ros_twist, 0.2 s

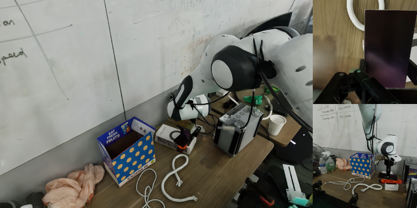R 602 -175 123, 2 0 -100, 99 15 2, 65. Camera 110 398 888, 64 -49 -59, -63 -78 -4

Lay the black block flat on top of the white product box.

twist: {linear: {x: 0.097, y: 0.017, z: 0.006}, angular: {x: 0.01, y: -0.02, z: -0.13}}
gripper: {position: 0.024}
